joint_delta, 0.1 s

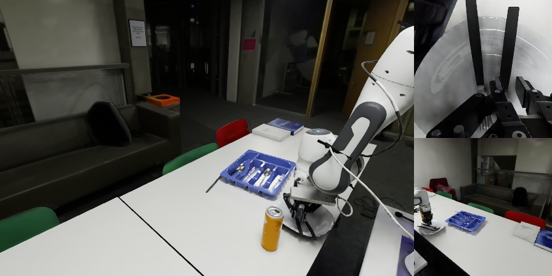R joints 48 10 -35 -159 21 167 55, 377 46 48, 2 -2 -100, 88 48 0, 22. Camera 201 752 634, 62 -68 -39, -74 -68 1

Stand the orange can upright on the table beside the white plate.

R509498491497492499507499
